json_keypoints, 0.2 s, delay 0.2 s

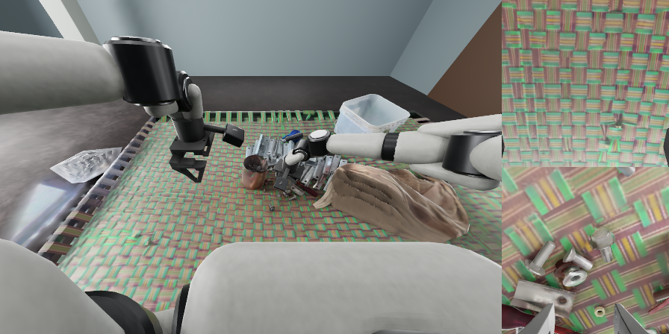R 474 -89 112, 0 -2 -100, 48 88 -2, 34. L 344 184 348, -2 1 -100, -100 0 2, 89. Base. Camera 63 62 633, 69 -1 -72, 0 -100 1
{"right": {"points": [474.6, -87.2, 231.5, 461.2, -112.8, 112.0, 487.1, -65.8, 111.1]}, "left": {"points": [346.3, 183.2, 468.4, 289.9, 184.3, 349.3, 399.1, 183.9, 347.6]}, "base": [0.0, 0.0, 0.000]}

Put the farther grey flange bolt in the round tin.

{"right": {"points": [476.0, -82.1, 201.0, 465.8, -108.9, 81.4, 484.3, -58.6, 80.6]}, "left": {"points": [346.0, 183.1, 468.3, 289.8, 184.2, 349.0, 399.0, 183.6, 347.6]}}
